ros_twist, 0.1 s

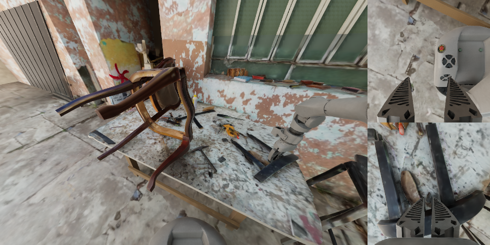R 504 -551 35, 5 0 -100, 14 -99 1, 23. L -2 331 -242, 9 0 -100, 0 -100 0, 119. Base. Camera 53 25 653, 81 0 -58, -1 -100 0

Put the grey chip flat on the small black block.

right_twist: {linear: {x: -0.004, y: -0.001, z: -0.055}, angular: {x: 0.00, y: 0.00, z: 0.00}}
right_gripper: {position: 0.023}
left_twist: {linear: {x: 0.000, y: 0.000, z: 0.000}, angular: {x: 0.00, y: 0.00, z: 0.00}}
left_gripper: {position: 0.119}
cmd_vel: {linear: {x: 0.000, y: 0.000}, angular: {z: 0.00}}
